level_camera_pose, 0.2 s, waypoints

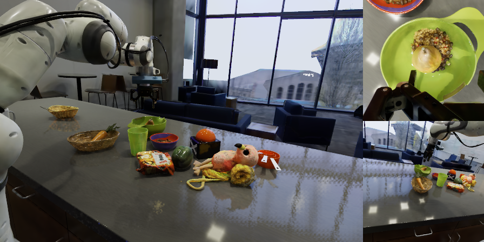R -182 222 1069, 0 99 11, -98 2 -20, 83. Camera 387, 1 26 97, 100 -4 0
R454555517500599511402502480083

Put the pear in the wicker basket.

R456556520503599512403506476084
